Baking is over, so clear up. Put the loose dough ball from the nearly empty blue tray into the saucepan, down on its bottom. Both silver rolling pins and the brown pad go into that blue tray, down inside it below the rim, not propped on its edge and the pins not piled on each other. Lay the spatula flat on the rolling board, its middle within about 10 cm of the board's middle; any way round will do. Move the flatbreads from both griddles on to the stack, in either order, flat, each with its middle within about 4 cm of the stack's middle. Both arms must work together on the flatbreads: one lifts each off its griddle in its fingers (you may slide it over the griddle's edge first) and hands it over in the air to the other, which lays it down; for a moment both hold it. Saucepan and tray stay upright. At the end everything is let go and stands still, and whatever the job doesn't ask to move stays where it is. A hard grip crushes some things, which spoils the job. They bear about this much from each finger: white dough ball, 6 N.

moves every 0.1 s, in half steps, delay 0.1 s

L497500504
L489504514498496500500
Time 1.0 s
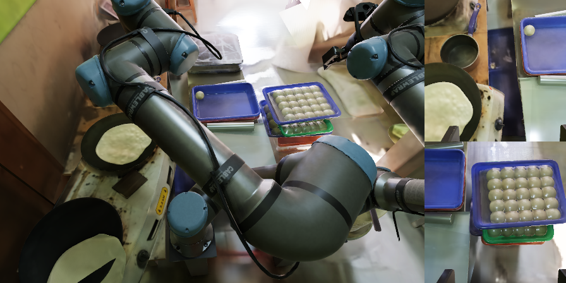C552 R605622422498589545599497510087 L458617409494587548600502509088

L476508532496492497500
L462514554494488497500
L452522575493484495500
L450534597491482496500
L449548617491478496500
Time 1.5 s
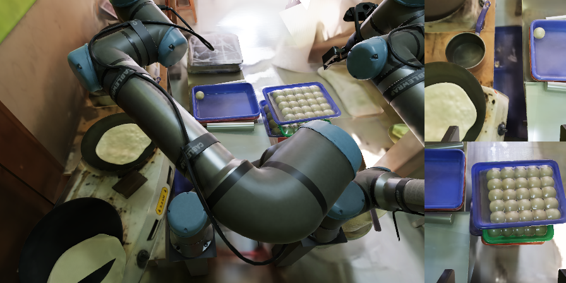C552 R605622422498589545599497510087 L450621422492590544598499519088

L456564636491476496500
L463582654490472498500
L478600669492470501500
L495622680493468503500
L518642686497468504500
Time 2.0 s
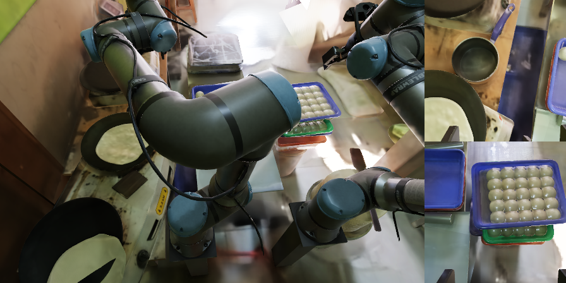C552 R605622422498589545599497510087 L443638453486592535593500537088

L541660684499468504500
L562672676501468506500
L581684663503468507500
L598692645507470507500
L610694623509472508500
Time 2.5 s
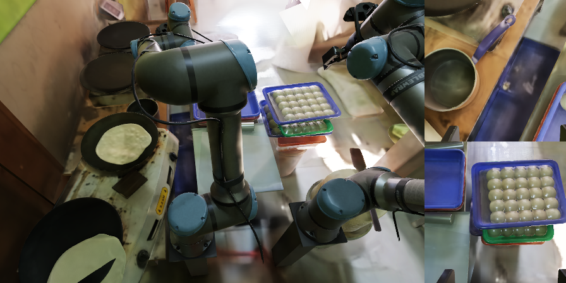C552 R605622422498589545599497510087 L457680495472591530579504561088

L616690602511474508500
L616678579511476508500
L610664558513480506500
L599644540511484506500
L583620525509486504500
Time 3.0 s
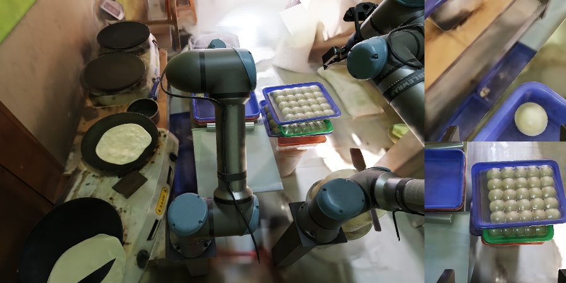C552 R605622422498589545599497510087 L480717512462587532568502574088

L563588513508490503500
L537554507506494501500
L516522503
L504506503
hold
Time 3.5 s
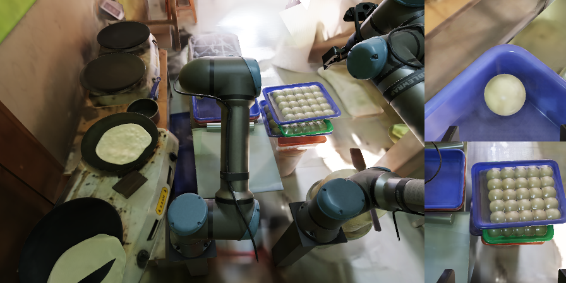C552 R605622422498589545599497510087 L490732514459585533563500578088

hold
hold
L497508504500498500464
L495518507500494500464
L490524508500492500466
L488526508500492502482
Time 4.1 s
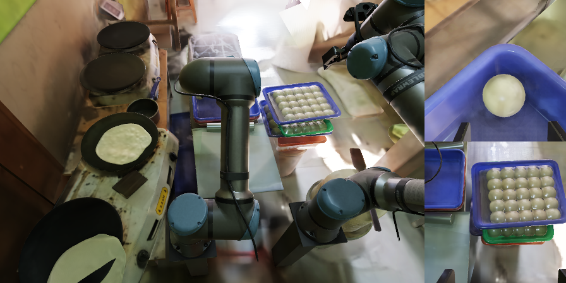C552 R605622422498589545599497510087 L490734515458585532561500579056

L489524506500494502500
L486526508500494500500
L486524508
L484524509
L486522510
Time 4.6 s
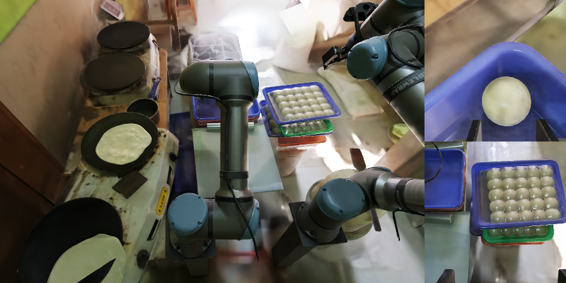C552 R605622422498589545599497510087 L487739517457585531558500581052

L484522509
L484520511
L482518511
L484512511
L484506509
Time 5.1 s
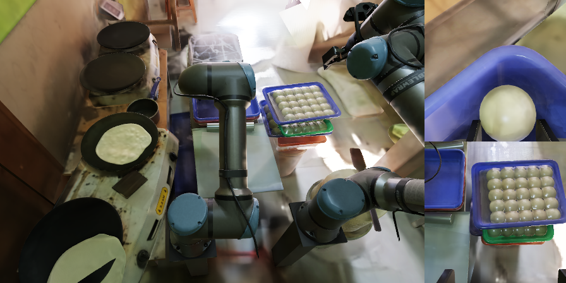C552 R605622422498589545599497510087 L484743519457585531558500581052

L491502506500498500488
L495502503498498500488
L498502500498498500489
hold
hold
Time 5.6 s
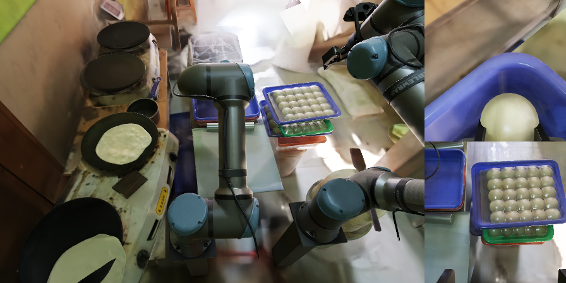C552 R605622422498589545599497510087 L483744520457585530557500582040

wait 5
L507500493
L517498487
L526496482
L529490485
L519492493502500500516
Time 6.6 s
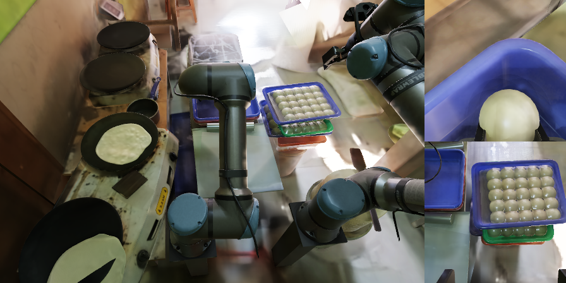C552 R605622422498589545599497510087 L486745517457585529557501582041

L508492499502500500516
L501492504502500500515
L502492502
L502492502
L502494502
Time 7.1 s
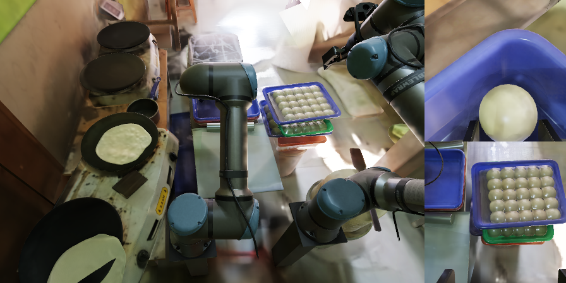C552 R605622422498589545599497510087 L487744517457585530557500582056

hold
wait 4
L497502504492500488500
L493504505484500477500
L489504506477500470500
L489504506479500470500
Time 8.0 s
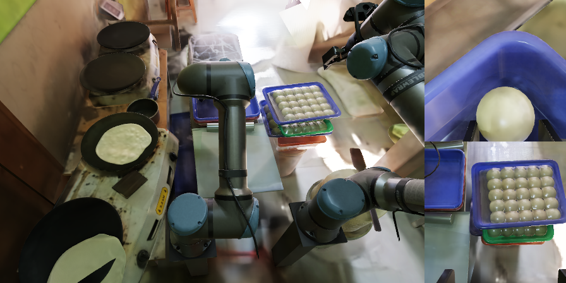C552 R605622422498589545599497510087 L486744518467591523557500582056

L493502505487500479484
L496504501494500491484
L498506498498500500486
L498504498
L500506498
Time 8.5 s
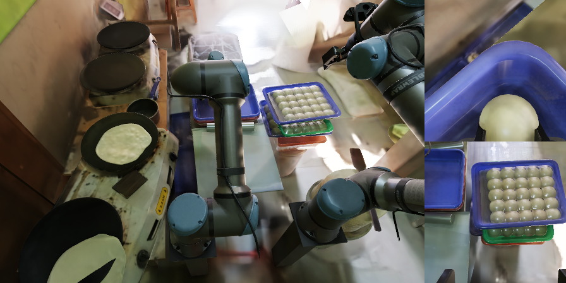C552 R605622422498589545599497510087 L486744519474595518557500582040

L500506498
L500506498
L500504498
hold
hold
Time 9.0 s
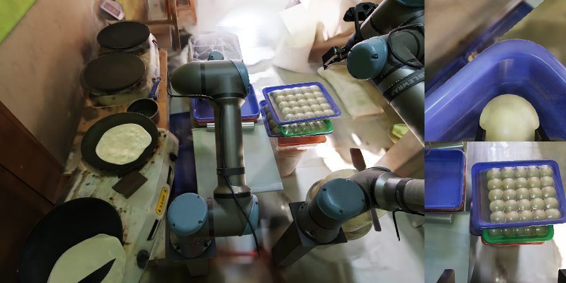C552 R605622422498589545599497510087 L486744518474595517557500582040

L502492498
L505482495
L507472493
L507466495
L507468497
L507468497
L507468497
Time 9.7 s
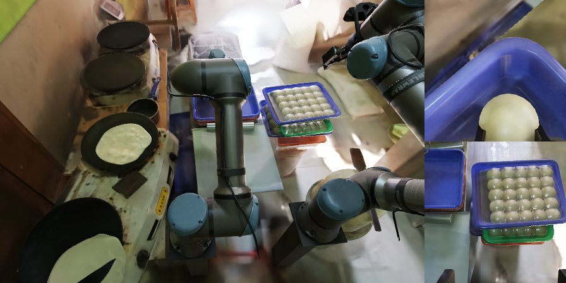C552 R605622422498589545599497510087 L487739517475595517557501582040

L507466495
L507468495
L507468495
L507468497
L507466497
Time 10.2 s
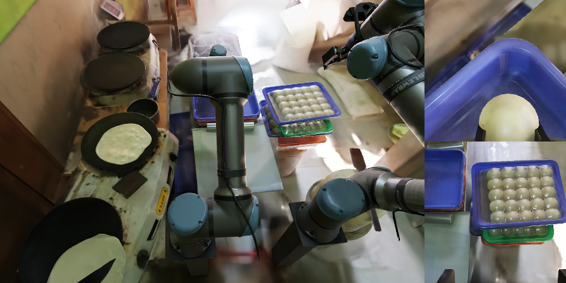C552 R605622422498589545599497510087 L489733516475595517557501582040

L507466497
L507468495
L507468495
L507468495
L507466495
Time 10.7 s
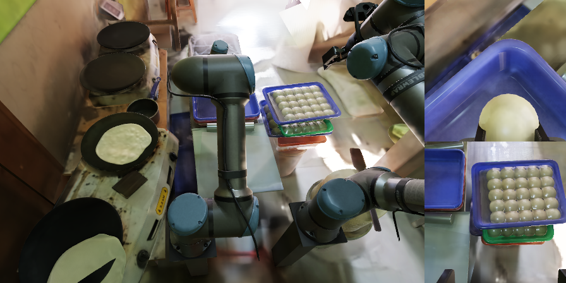C552 R605622422498589545599497510087 L490727515475595517557501582040

L507468495
L503476496
L500488500
L500494500
L500494502
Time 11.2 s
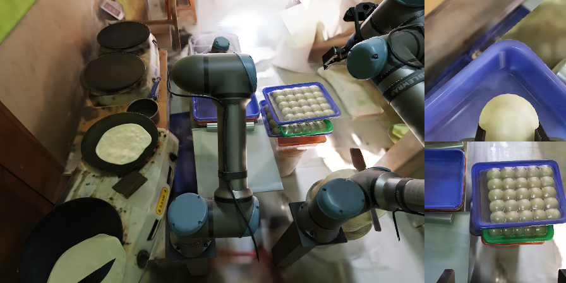C552 R605622422498589545599497510087 L491724514475595517557501582040

L500494502
L500494502
L500496502
L500496502
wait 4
L472502497498500498500
L402508489493496495500
L308518472486490487500
L231526446481484480500
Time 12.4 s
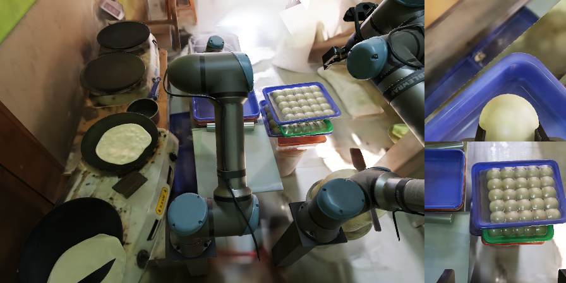C552 R605622422498589545599497510087 L481724513476596515556501583040

L194526417480480474500
L300518438489486482500
L310514424491486480500
L312512412496488479500
L276514387494484477500
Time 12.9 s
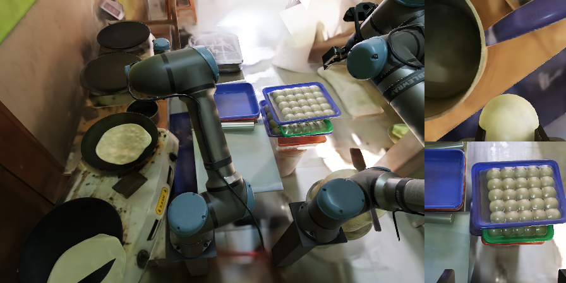C552 R605622422498589545599497510087 L422728496493600501545502589040

L362510421497490483500
L438504463497494491500
L485502491
hold
L500506498
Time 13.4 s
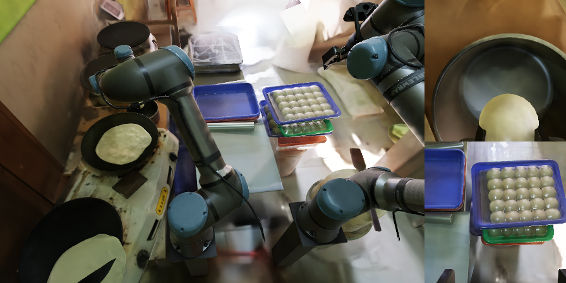C552 R605622422498589545599497510087 L404729486500600500541500591040

L500506498
L500504498
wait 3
L500512500
L500522502
L500530502
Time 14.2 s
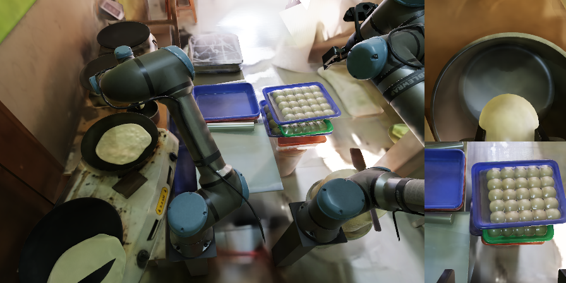C552 R605622422498589545599497510087 L404731486500600500541500591040

L500528502
L500528500
L500528500
L500528500
L500528500
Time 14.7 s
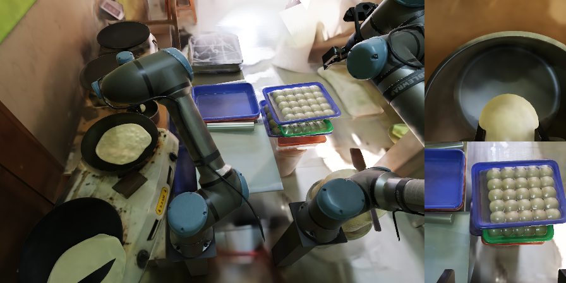C552 R605622422498589545599497510087 L404737486500600500541500591040

L500528500
L500528500
L500528500
L500530500
L500530500
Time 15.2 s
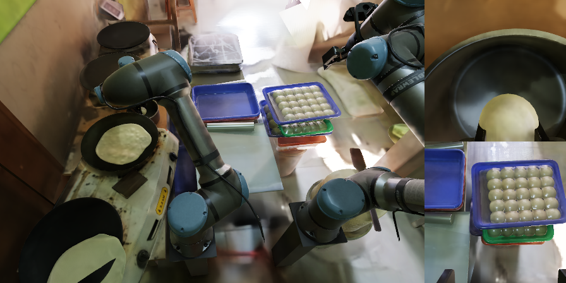C552 R605622422498589545599497510087 L404744486500600500541500591040

L500528500
L500528500
L500528500
L500518500
L500516500
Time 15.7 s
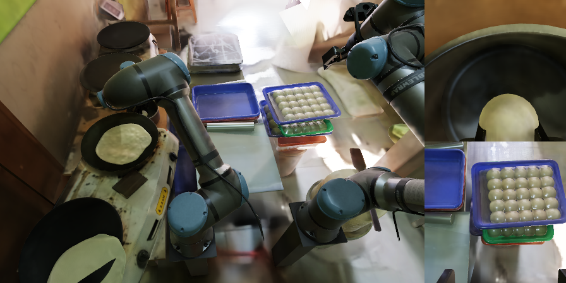C552 R605622422498589545599497510087 L404750486500600500541500591040

L500516500
L500518500
L500516500
L500516500
L500514500
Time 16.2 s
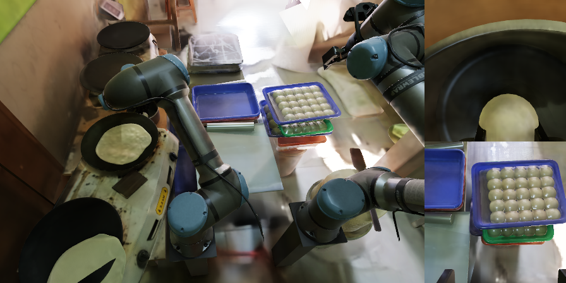C552 R605622422498589545599497510087 L404753486500600500541500591040

L500506500500500500518
L500500500500500500518
L500500500500500500516
hold
hold
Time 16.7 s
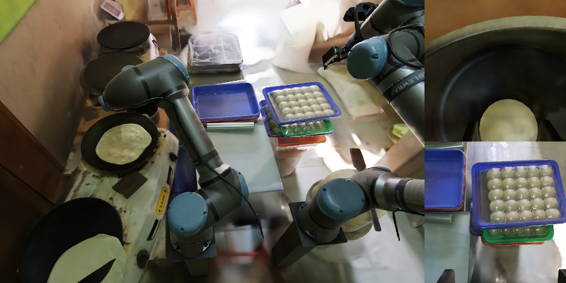C552 R605622422498589545599497510087 L404755486500600500541500591058

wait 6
L500490500
L500482500
L500474500
L500472502
L500472502
L500470502
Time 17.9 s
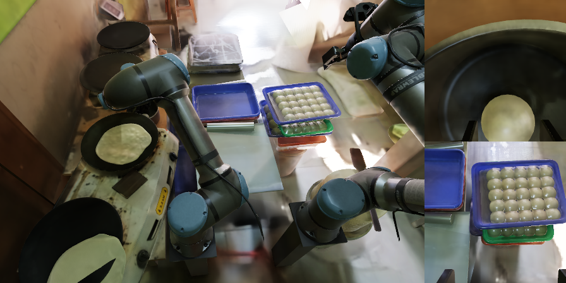C552 R605622422498589545599497510087 L404751486501600499541500591058

L500478502
L500486502
L500494502
L500494502
hold
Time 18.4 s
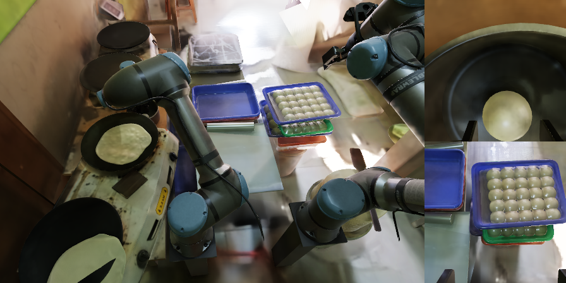C552 R605622422498589545599497510087 L404748486501600499541500591058

hold
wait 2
L489486504500494500500
L460446509500480500500
L423392513498464498500
L397350508498450498500
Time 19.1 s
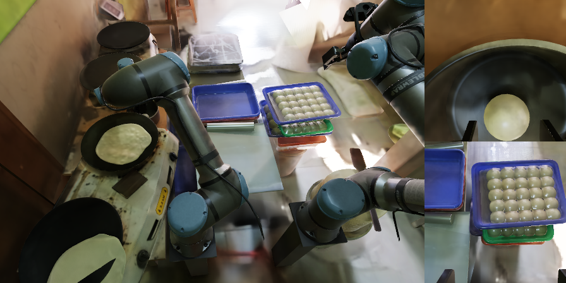C552 R605622422498589545599497510087 L398740487501600499531501595058

L396334500497446495500
L412348491498452498500
L441392490498468498500
L473450493500484500500
L492488499
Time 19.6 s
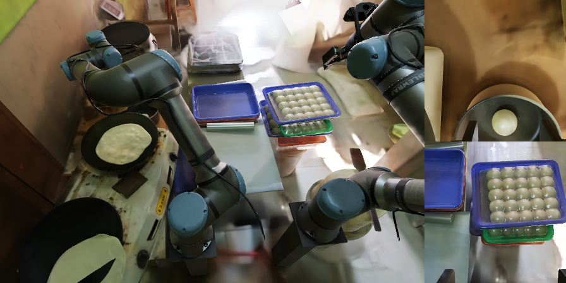C552 R605622422498589545599497510087 L382712486504600498501502600058

hold
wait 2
L495500495500498500500
L489496482500490500500
L479492460500480500500
L469490436498466500500
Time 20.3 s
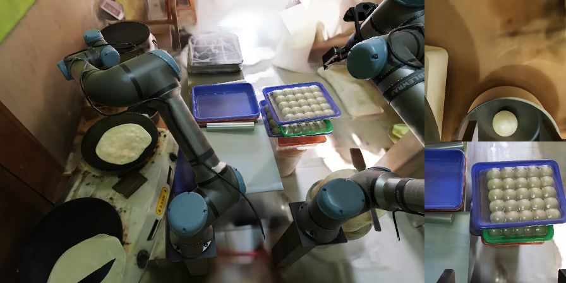C552 R605622422498589545599497510087 L380711484504600498496502600058

L460488414498456500500
L458486395498446500500
L459484377500438500500
L462486361500430500500
L468488346500424498500
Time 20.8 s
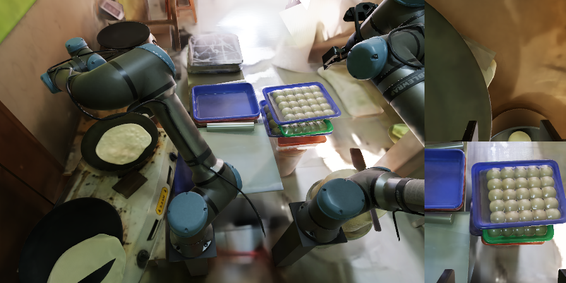C552 R605622422498589545599497510087 L371708459505600499453503588058

L480490336498420498500
L494492330498416498500
L508498327496412497500
L521502327498410498500
L536506330498410498500
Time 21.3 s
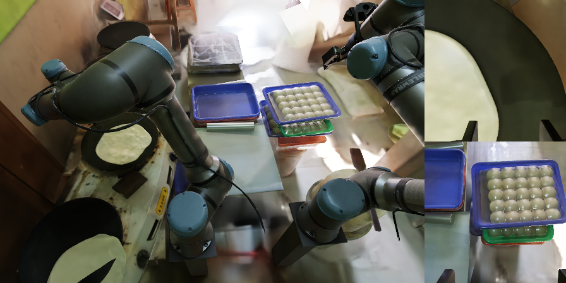C552 R605622422498589545599497510087 L369706424506600501411505546058

L549510336498412498500
L562516346499414496500
L569520360499418496500
L577522374499420496500
L578524390499426496500
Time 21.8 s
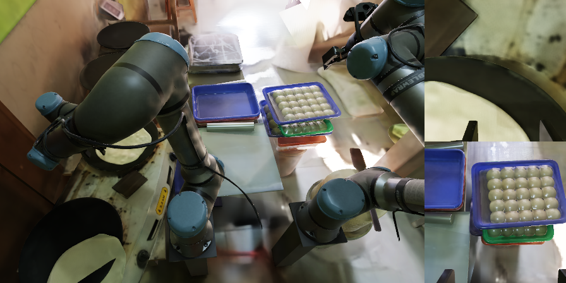C552 R605622422498589545599497510087 L384710386507600505404508473058

L578524406499432496500
L573524421499440496500
L566522437499448496500
L555520453501458496500
L542516467500470498500
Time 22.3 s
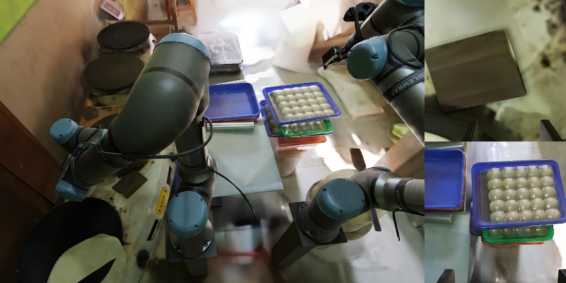C552 R605622422498589545599497510087 L399714370507599507424510435058

L526510480500482500500
L512504492500492500500
hold
hold
hold
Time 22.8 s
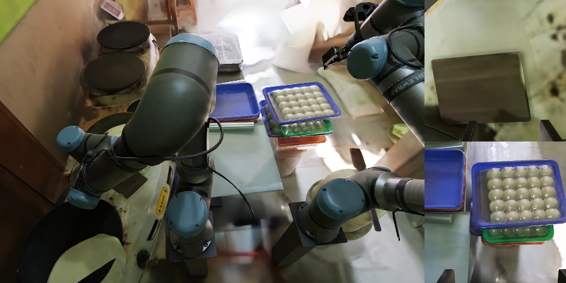C552 R605622422498589545599497510087 L403716366507599508432511427058

hold
L501512496
L501522492
L504530491498500500494
L504530491498500500494
L504530491500500500492
L504530491
L506530491500500500494
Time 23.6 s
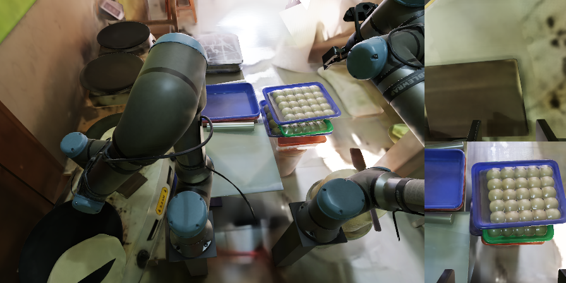C552 R605622422498589545599497510087 L404722364507599508432510427051

L506530491
L504528491500500500495
L503526492
L503524496
L502524500
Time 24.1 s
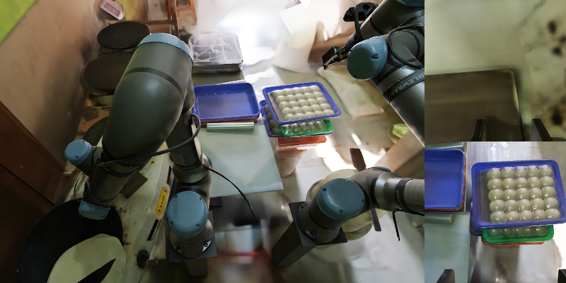C552 R605622422498589545599497510087 L405729362507599508432511427044

L509516508
L516508515
L522500522
L522500522
L522500522
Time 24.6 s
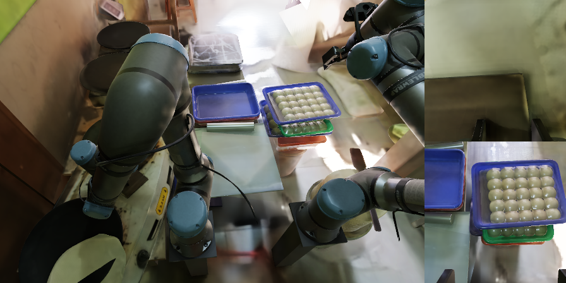C552 R605622422498589545599497510087 L408731365507599508432511427044

L522500522
L520500522
L522500522
L522500522
L522500522
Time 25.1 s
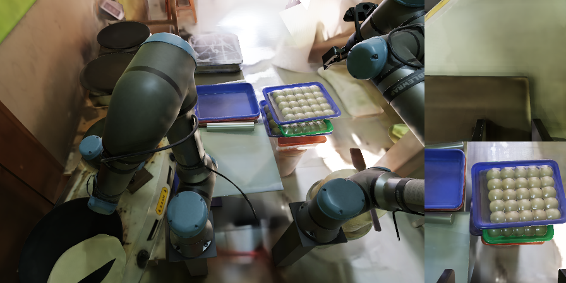C552 R605622422498589545599497510087 L413731370507599508432511427044

L522500522
L522500522
L522500522
L522500522
L523500520
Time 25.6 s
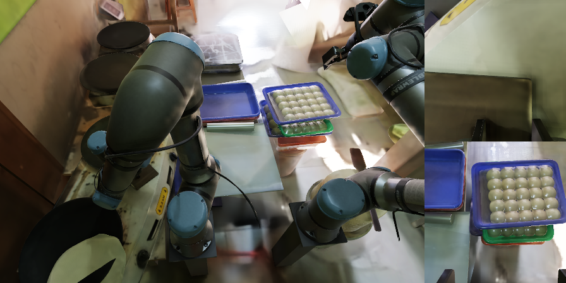C552 R605622422498589545599497510087 L417731374507599508432511427044

L522500522
L522500522
L522500522
L523500520
L522500522
